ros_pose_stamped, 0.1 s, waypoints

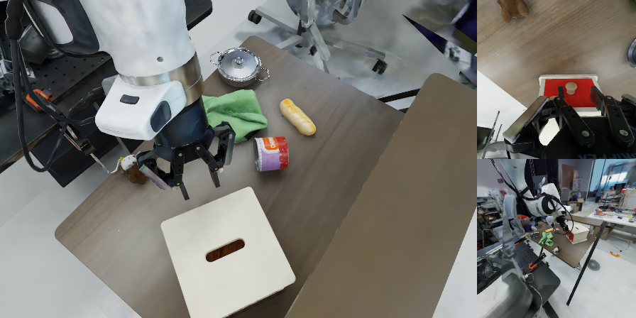R 647 -36 102, 31 -14 -94, 39 92 0, 48. Camera 811 -126 554, -30 33 -90, 73 68 1
pose: {position: {x: 0.6473, y: -0.0360, z: 0.1021}, orientation: {x: 0.196, y: 0.965, z: -0.037, w: 0.170}}
gripper: {position: 0.0479}

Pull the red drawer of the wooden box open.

pose: {position: {x: 0.6700, y: -0.0481, z: 0.0586}, orientation: {x: 0.197, y: 0.965, z: -0.036, w: 0.172}}
